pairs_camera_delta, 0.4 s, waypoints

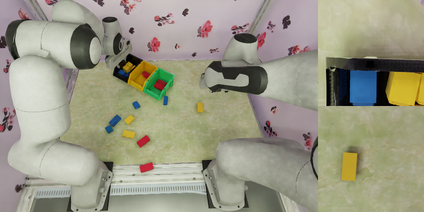R 280 -73 761, 2 51 86, 100 -2 -1, 56. L -232 -263 1013, 0 51 86, 53 -73 43, 37. Camera 851, 0 -51 -86

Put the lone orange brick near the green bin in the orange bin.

R: position x=-29 y=+48 z=+101 rotation rx=+0.3 ry=+1.1 rz=+4.8 | L: position x=-99 y=+6 z=-143 rotation rx=+0.3 ry=+0.2 rz=+1.0 grip=+1
